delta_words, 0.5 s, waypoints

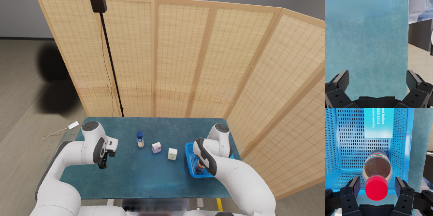R 319 924 447, 0 100 0, 7 0 -100, 53. L -293 857 391, 0 100 0, -4 0 -100, 85. Camera 1155, 3 72 69, 100 -3 0

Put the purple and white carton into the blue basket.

R left 33 up 62 away 18 ccw 2 open 31 L right 0
